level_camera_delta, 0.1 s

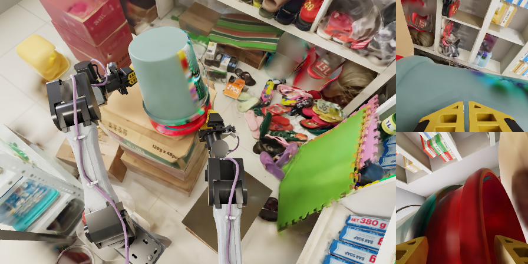R 37 832 458, -21 -5 98, -40 92 -3, 51. L -232 750 598, 81 13 57, -8 -94 34, 0. Camera 702, 0 91 42, 100 0 0

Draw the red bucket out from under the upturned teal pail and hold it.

R495502501497493495499 L510509512500502498500
